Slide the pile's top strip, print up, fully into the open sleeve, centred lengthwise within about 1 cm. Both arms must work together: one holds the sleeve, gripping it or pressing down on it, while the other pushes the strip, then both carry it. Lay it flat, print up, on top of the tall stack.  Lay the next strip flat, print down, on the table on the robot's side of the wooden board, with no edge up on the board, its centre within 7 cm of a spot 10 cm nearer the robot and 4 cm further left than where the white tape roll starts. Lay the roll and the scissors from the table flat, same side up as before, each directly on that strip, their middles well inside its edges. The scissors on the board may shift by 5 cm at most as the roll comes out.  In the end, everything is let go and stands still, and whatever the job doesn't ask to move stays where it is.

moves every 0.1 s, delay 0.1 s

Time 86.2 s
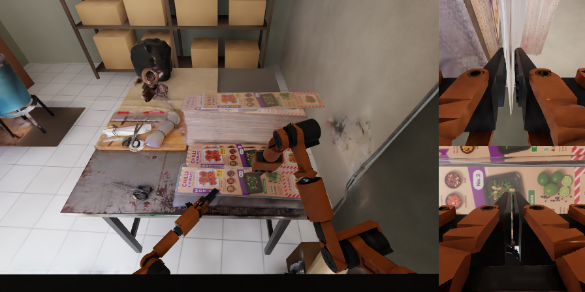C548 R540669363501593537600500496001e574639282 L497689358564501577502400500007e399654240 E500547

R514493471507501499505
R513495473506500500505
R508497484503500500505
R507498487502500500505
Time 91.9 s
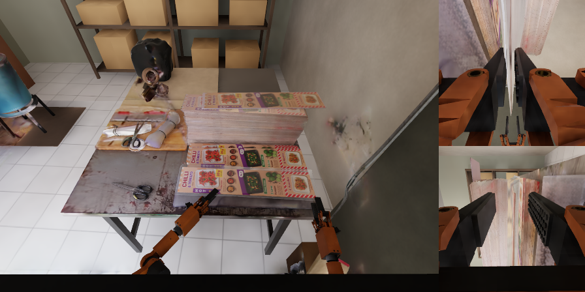C548 R595690349506501600501600499035e619647206 L497689358564501577502400500007e399654240 E500547

R500499505
R500499504
R500500502
hold
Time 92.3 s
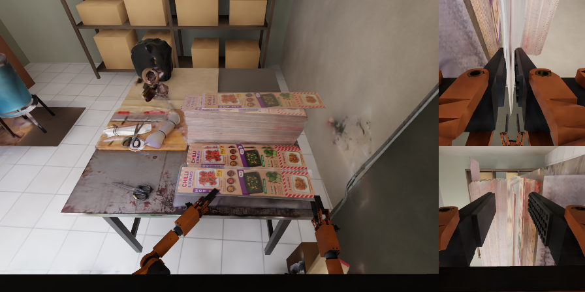C548 R595690350506501600501600499035e618648208 L497689358564501577502400500007e399654240 E500547

hold
hold
R499499501501500500465
R500500500500500500465
R500500500500500500477
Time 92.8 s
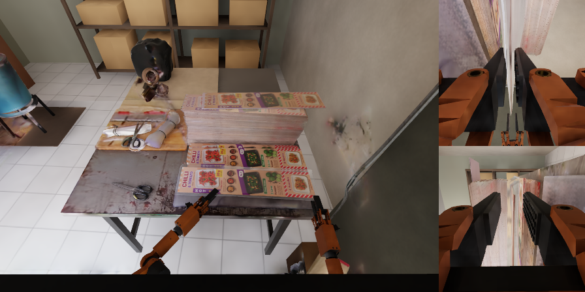C548 R595690351506501600499600499007e618648208 L497689358564501577501400500007e399654240 E500547

R500500500500500499494
R500499500500500499494
R500499500500500499494
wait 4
R501495503 L500494502
R501489505 L501489505
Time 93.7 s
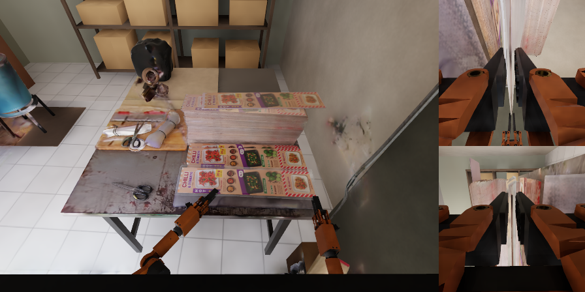C548 R595689351506501600500600499007e618648208 L497688359564501577501400501007e399654240 E500547

R501487506 L501487505
R502488506 L501487505
R502488506 L502487506
R501493503 L501492503
